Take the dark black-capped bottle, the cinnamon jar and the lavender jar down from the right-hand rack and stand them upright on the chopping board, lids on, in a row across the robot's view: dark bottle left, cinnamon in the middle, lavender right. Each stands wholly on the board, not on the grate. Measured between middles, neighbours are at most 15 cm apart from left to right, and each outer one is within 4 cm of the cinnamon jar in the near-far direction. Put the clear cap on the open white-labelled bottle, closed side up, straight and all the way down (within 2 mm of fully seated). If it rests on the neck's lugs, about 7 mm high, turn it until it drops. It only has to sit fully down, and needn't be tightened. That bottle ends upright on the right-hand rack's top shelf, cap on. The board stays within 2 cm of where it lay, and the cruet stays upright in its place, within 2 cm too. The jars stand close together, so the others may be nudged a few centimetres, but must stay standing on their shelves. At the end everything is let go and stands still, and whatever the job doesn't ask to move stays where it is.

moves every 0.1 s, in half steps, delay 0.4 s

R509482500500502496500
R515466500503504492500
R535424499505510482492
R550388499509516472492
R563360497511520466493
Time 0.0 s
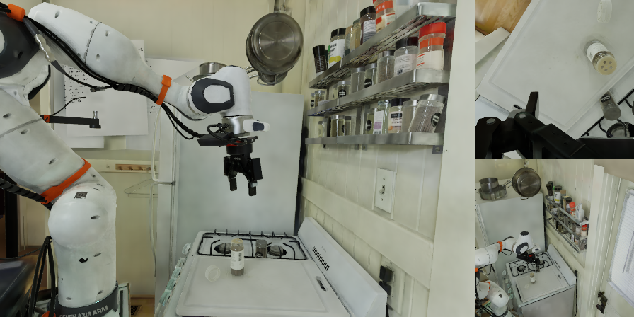C504 R507539415511599501443506582086e390465364

R564348495509520463500
R565346494509522463500
R566348496507522464500
R566352496507522464492
R569352497508522465492
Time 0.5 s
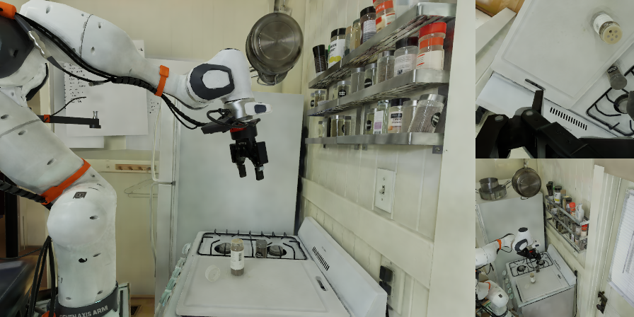C504 R515525416523597505449508586078e388466364

R571352496508522465494
R573352497508522465500
R576352498508522465500
R577354499508524465500
R578354501508524465493
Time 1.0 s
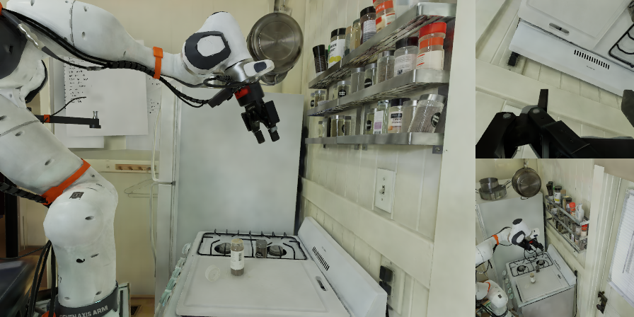C504 R526497415546589508462511592070e386466366

R580352500509524467493
R580350500509522467494
R580348500511522466500
R580348500510522464500
R580348500510522464500
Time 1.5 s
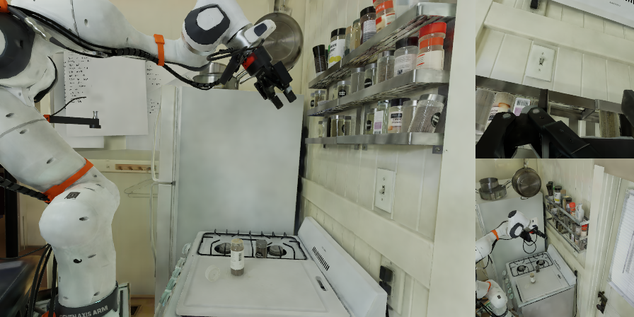C504 R537471415565575507476512596066e389465370

R580348500511522466493
R580348500511522466493
R580348500511522466494
R580348500511520466500
R573364501510518469500
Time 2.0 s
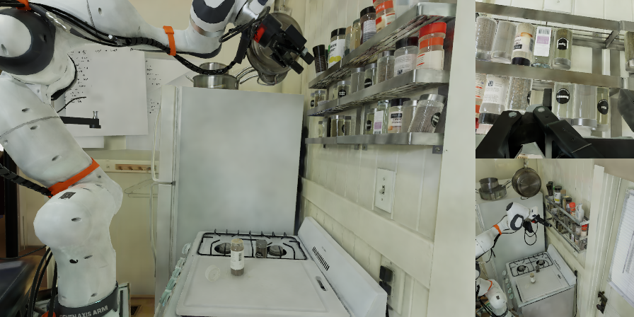C504 R549444415581559503490509599063e396462375

R566378500510516473500
R551408500508512479500
R539430499506510484500
R526452499504506489500
R517468499502504495500
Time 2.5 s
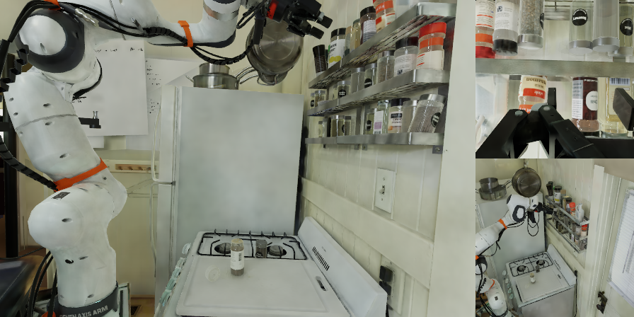C504 R560419414591541496503503600056e407459381

R511478499
R506482499
R504486498
R504488498
R503492496
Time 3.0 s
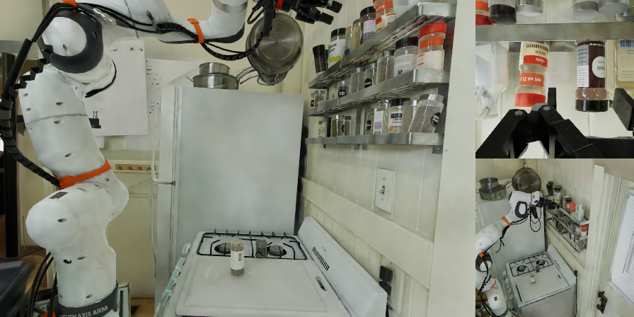C504 R566410415593535493507500600056e415458382

R503496496
hold
hold
hold
hold
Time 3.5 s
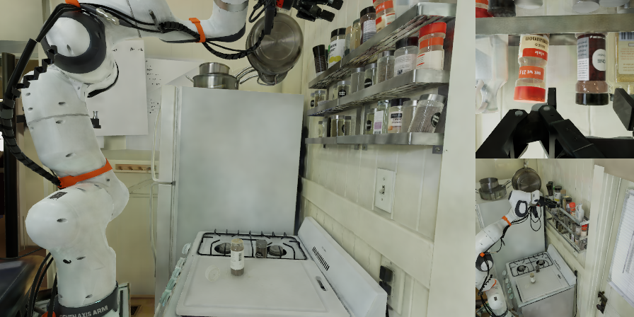C504 R566408415594534493508500600056e416458383

hold
hold
R528502509501502497500
R556504516500502496500
R561504518
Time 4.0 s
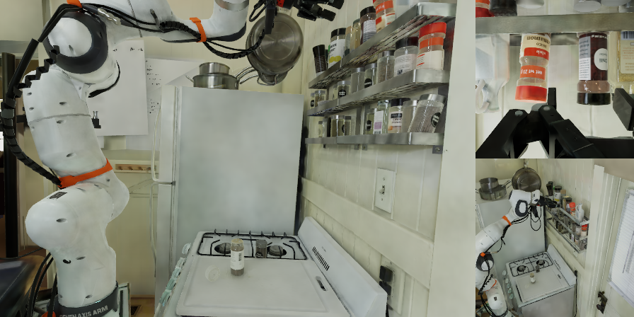C504 R566408414594535492508500600056e417458383

R579502523500502496500
R589496525501502493500
R575492524501500493500
R578490516502498495500
R578488506
R561486503
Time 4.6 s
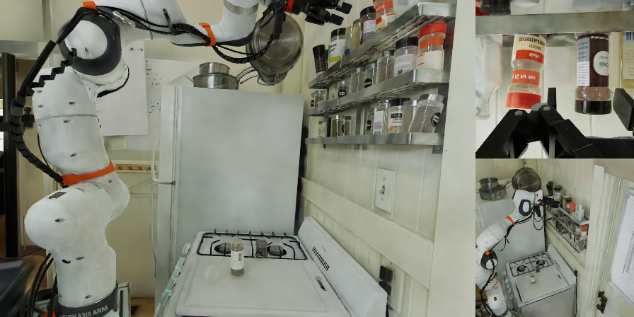C504 R574410416594534489511501599056e424458384

R556488502
R551490505
R536492507
R524494509
R511494510
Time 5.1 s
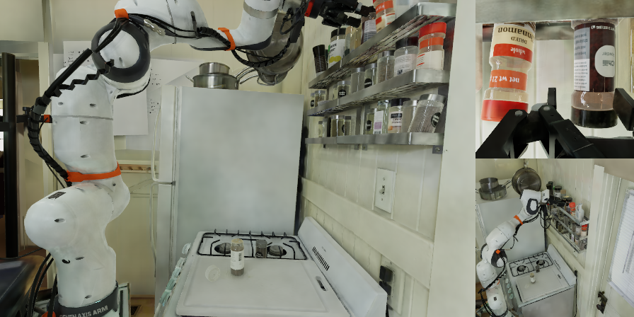C504 R587410417594532489512500599056e437460385

R502494510
R499496512
R499498512
R499500512
R500500509496498500473
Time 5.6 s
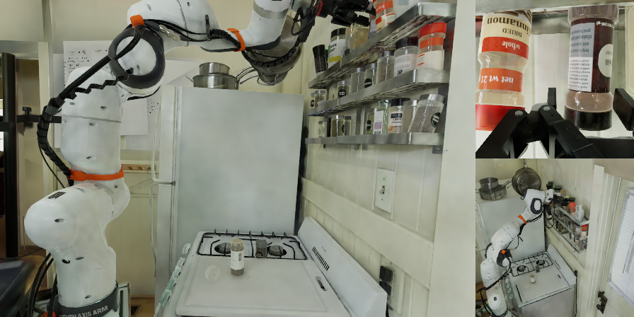C504 R593410416594531489512498599056e444462385

R500502504496498500473
R501502502497500499475
R501502497498500501486
R501500497500500500487
R501500497500500500487
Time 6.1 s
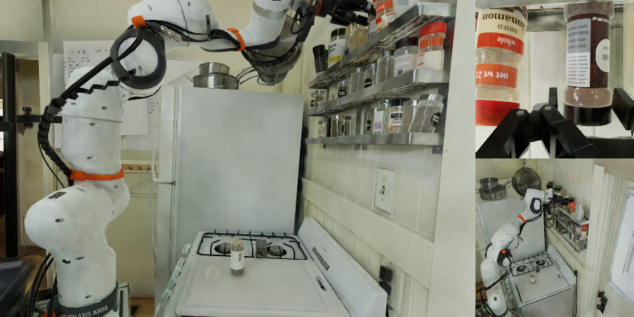C504 R593409418595531490511499599049e444462385

R501486497
R501470497
R501456497
R500446500
R504458503
R506470504
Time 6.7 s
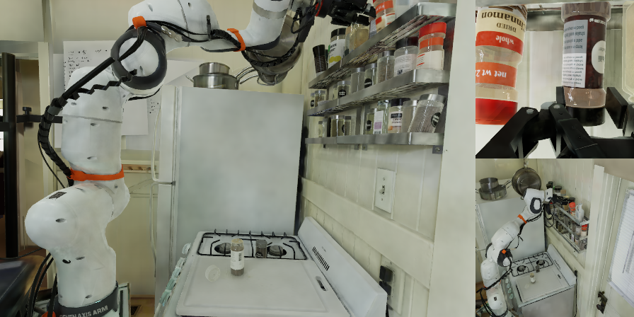C504 R593409418594531490511500599042e444462385

R506482504
R505488502
R501490502
R496490502
R496490502
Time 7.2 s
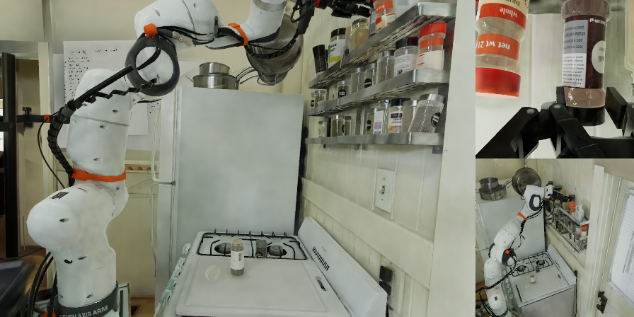C504 R592403418594532489511501599041e450464387

R496494502
hold
hold
hold
hold
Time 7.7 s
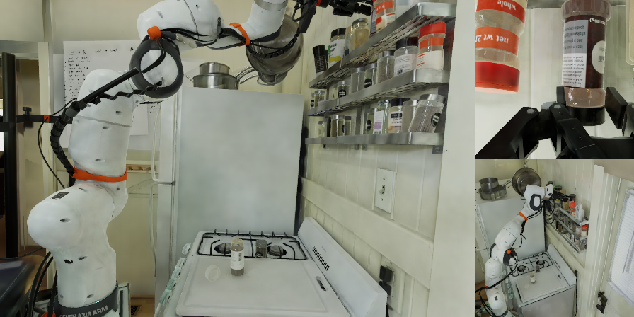C504 R593402417595531489511500599041e452465387

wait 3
R488508499
R479516499
R471522498
R466526498
R465526496
R469530495
R474532492506502499490
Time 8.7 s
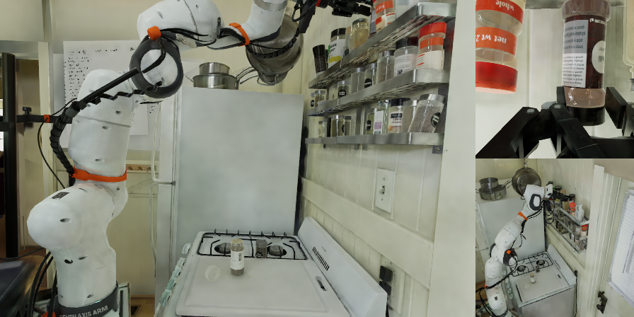C504 R593402418595531490511501599041e451465387

R478532490506502499490
R482532489506502499490
R485532487508502498490
R488530488508502498490
R488524488509502500490
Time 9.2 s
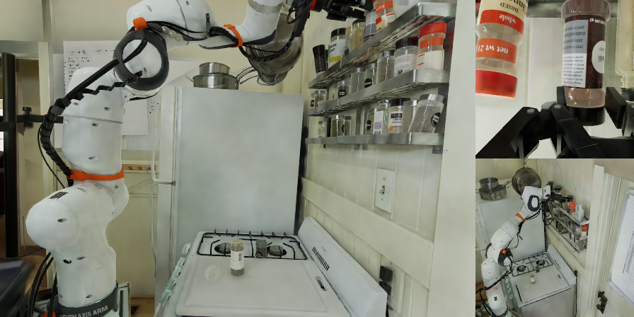C504 R589405419595531489510503599041e444462386

R488520488509502500490
R488514488508502498490
R490510487508502498490
R490510487508502498490
R490508487508502498490
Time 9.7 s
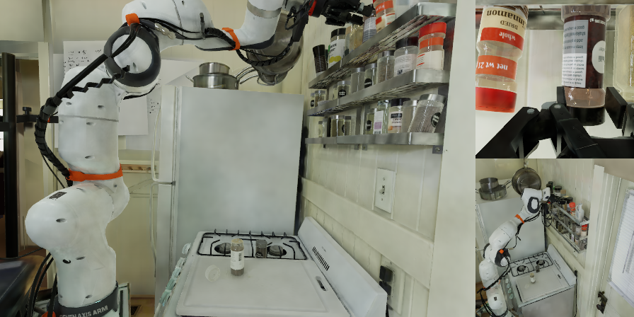C504 R589408419594531489510504599041e441461385

R490512489506502499490
R495516494
R499518498
R503514501
R504508503
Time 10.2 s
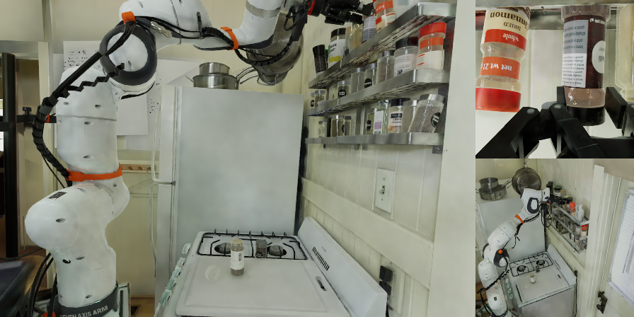C504 R588408418595530490511501599041e439461385

R504504503
R504504503
R504504503
R504504503
R504504503
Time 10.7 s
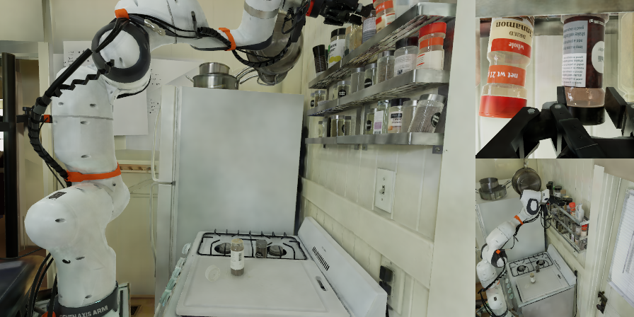C504 R587409417595530489511500599040e436460385

R504504503
R504504503
R504502503
R504502503
R504502503
R504502503500500500518
R504502503500500500518
R504502503500500500517
R501498502500500500509
R496490502
R494486501
R505486497
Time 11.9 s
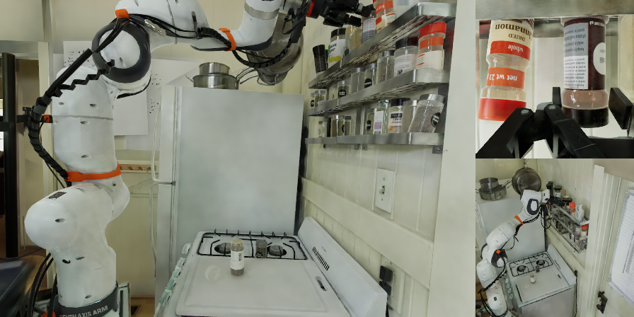C504 R587410418594531489511500599053e436460385

R518488496
R530492493
R540496492
R535498495
R525496497
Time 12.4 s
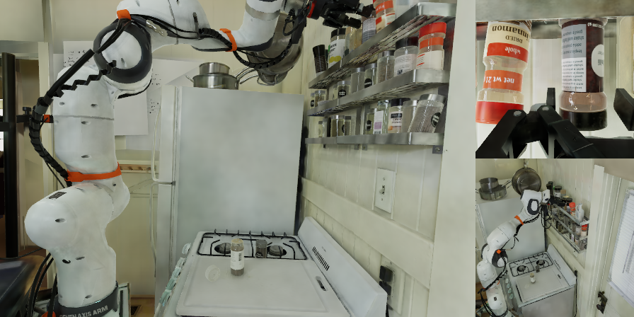C504 R588410418595531490511500599057e437460385

R514494498
R508492498
R504492498
R504494498
R504496498496500500472
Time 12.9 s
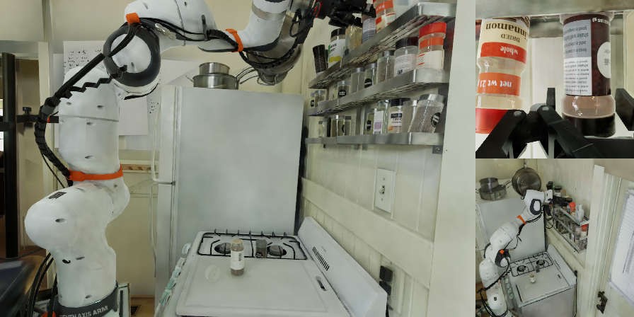C504 R592411417595531490511498599057e441461385

R505498497496500502472
R504500498498498501474
R502500499498500501481
R500500500500500500481
R500500500500500500481
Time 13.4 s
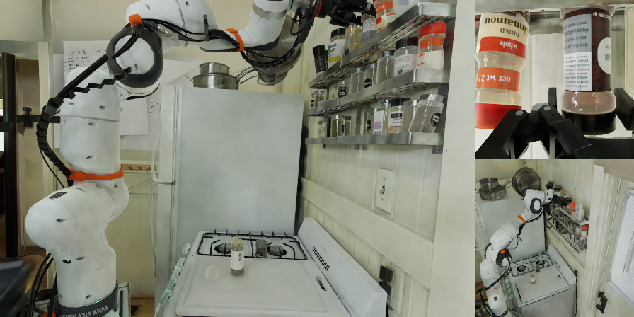C504 R592410417595531489511499599052e443462385

R498484501
R498468501
R500456500
R501448502
R505460502
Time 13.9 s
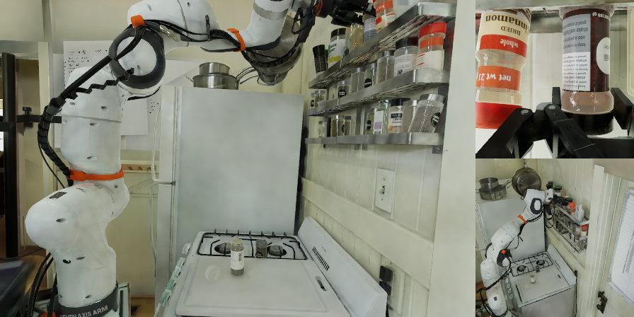C504 R593410417594531489511500599049e444462385

R505474502
R508486503
R505492502
R501492502
R499492503
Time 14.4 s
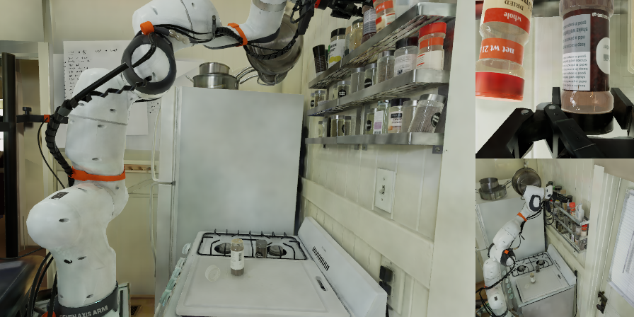C504 R592404417594532489512500599049e449464387

R496494502
R496496502
hold
hold
hold
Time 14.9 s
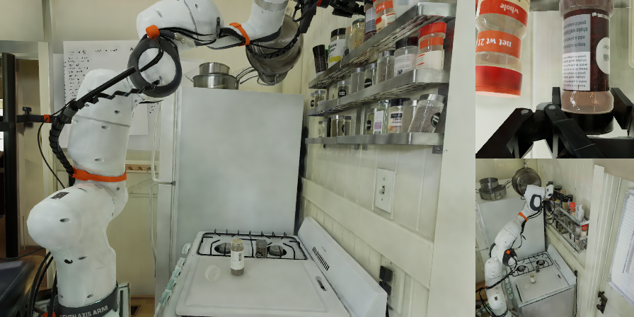C504 R593403417594531489511500599049e451465387

hold
R483502501
R464500503
R435500506
R410502507
R393510508
R389518503
R402554499504510500490
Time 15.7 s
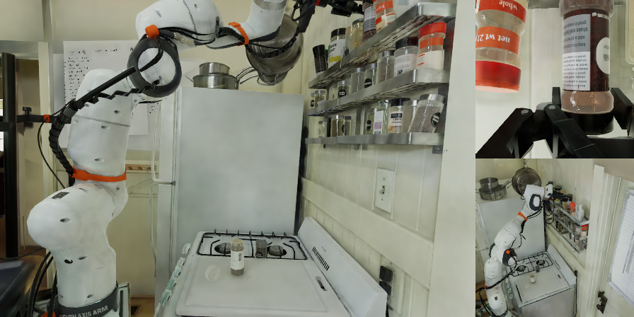C504 R592402417595531490511500599049e451465387

R420588495506516499490
R445632495506524499490
R461660496505530497490
R469678499503532496490
R470684501503532496490
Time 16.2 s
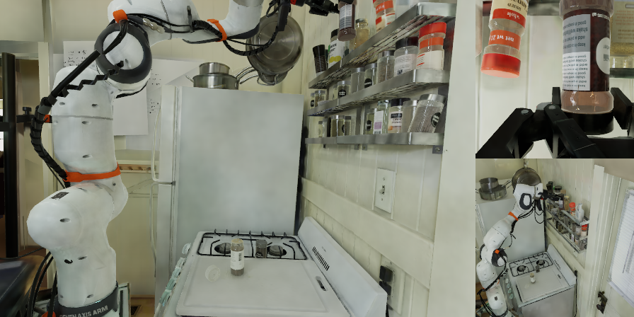C504 R576401422594531489511502599049e434460386

R467680500505532496490
R463676497505532496490
R462672494504534494490
R461670492504536494490
R461668492504534494490
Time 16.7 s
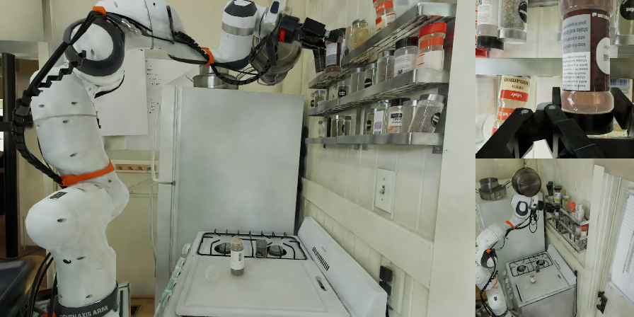C504 R571424426591532475525503597048e420458386

R464666493502534495490
R465664492502530495490
R471664494502528495490
R477666498505522496490
R480668500505518496490
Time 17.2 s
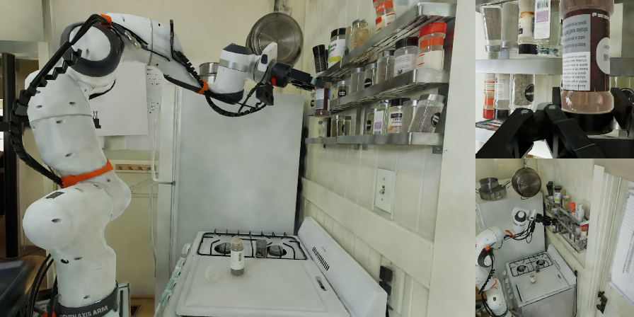C504 R567458430585532457544502590048e415459389

R483668501503514496490
R483668501503510496490
R481668502503508496490
R481668502503506496490
R479668503503504496490
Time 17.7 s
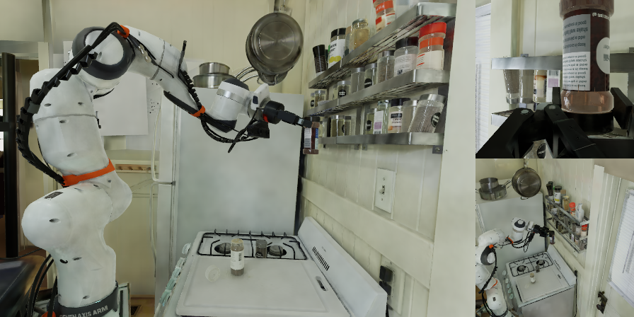C504 R562485433579532447555502583048e417459392

R480670505503504496490
R478670506
R479672507
R480674509
R481676511
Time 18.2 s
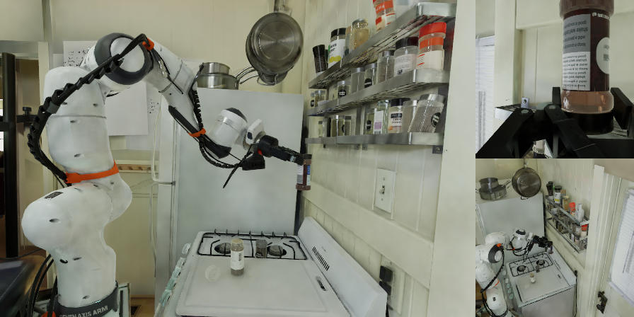C504 R558517437577531445557502582048e426460393

R482674508
R483672506
R488662499
R492650493
R495630489
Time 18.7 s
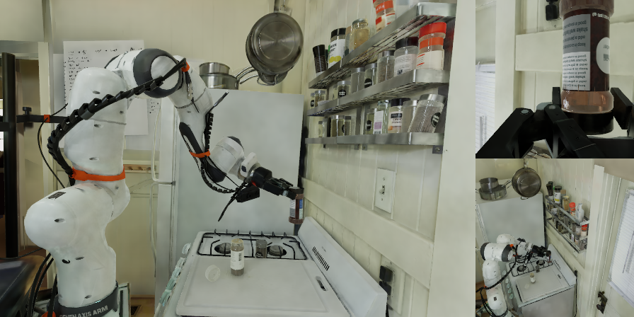C504 R555546441578531445558501582048e443464394

R499610487
R499588487
R499572489
R497552488
R497538488
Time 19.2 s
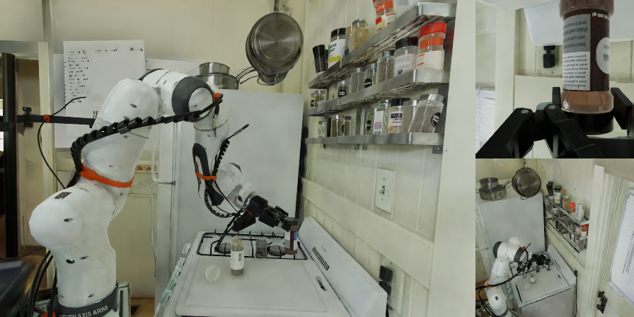C504 R553571443578531445557502582048e461472398

R497522488
R496514486
R495508485
R495506485
R493508485
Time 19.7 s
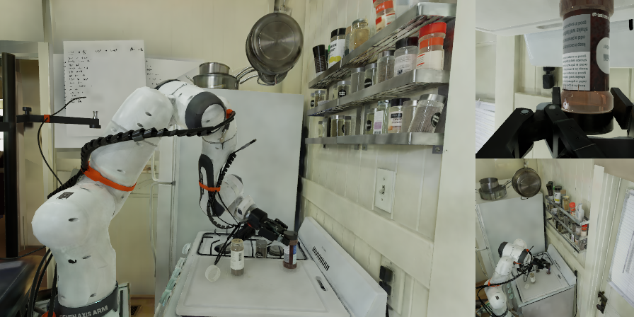C504 R554583443577532445558502582048e469478401

R492508484
R493508485
R492506488
R491504491
R492504493
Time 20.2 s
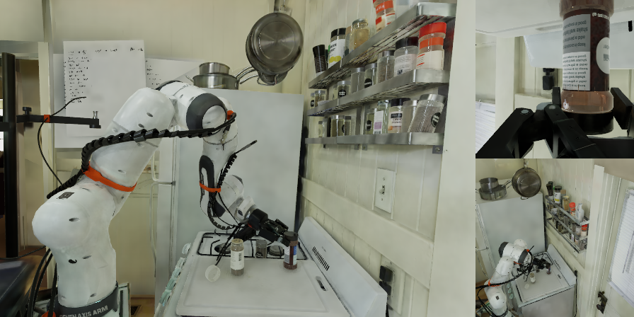C504 R554584443577532445558501581048e469479401

R493504494
R495504494
R496504495
R496504495
R496504497
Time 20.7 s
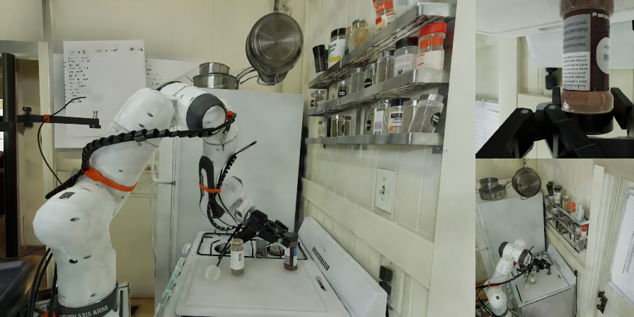C504 R554584442577530444559500581048e469479402

R496504497
R497504499
R500504500
R500504500
R500504500
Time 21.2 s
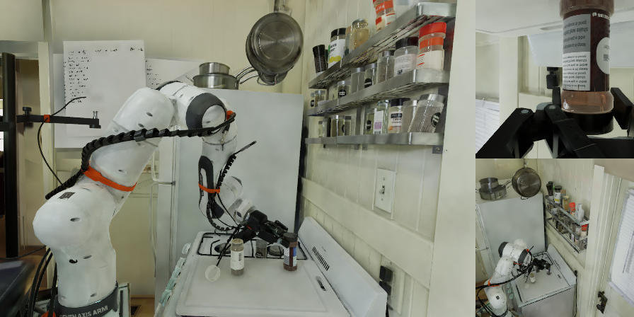C504 R553584442577530444559500581048e469479402

R500504500
R500504500
R500504500
R499504503
R499504503
R499504503
R499502503501500502514
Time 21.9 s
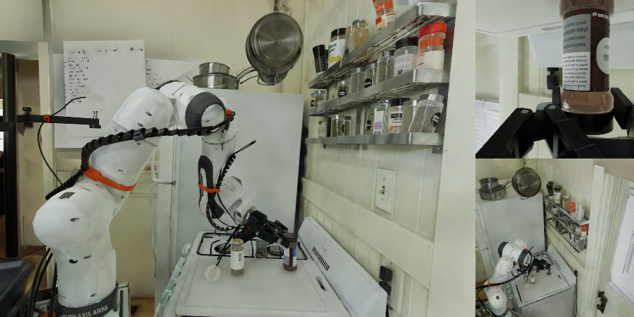C504 R553584441577530444559500581048e469479402

R499500503501500502512
R499500503500500500512
R503494501499500498505
R504474503499500498500
R503458505502500499500
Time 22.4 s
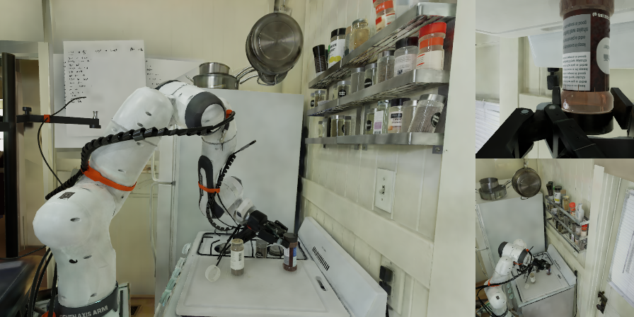C504 R553585441577531444559500581052e468479402

R497428508504500505500
R494398511506500508500
R481378502509496515500
R467368491511494519500
R456376472513494523500
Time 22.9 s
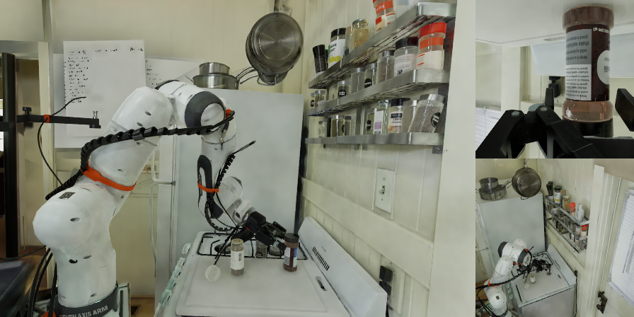C504 R551587442575535444559500581060e467477401

R448386456512492521500
R445400448512492521500
R443412443509492520500
R445426444511496519500
R449436447512498521500
